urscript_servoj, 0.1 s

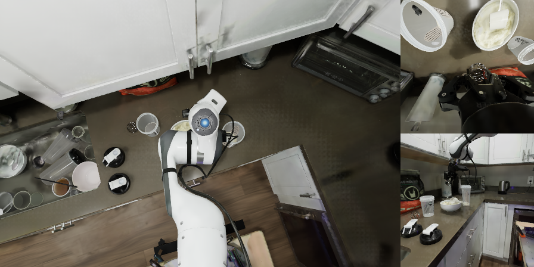R joints -14 17 -3 -103 4 144 -7, 702 -205 213, 38 -9 -92, 19 98 -2, 51. Camera 419 -116 1151, 20 -6 -98, -29 -96 0
servoj([-0.2410, 0.2959, -0.0536, -1.8048, 0.0696, 2.5140, -0.1276])
rq_move(109)

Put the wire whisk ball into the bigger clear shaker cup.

servoj([-0.3231, 0.1191, -0.0646, -1.9621, 0.1492, 2.4681, -0.2889])
rq_move(224)
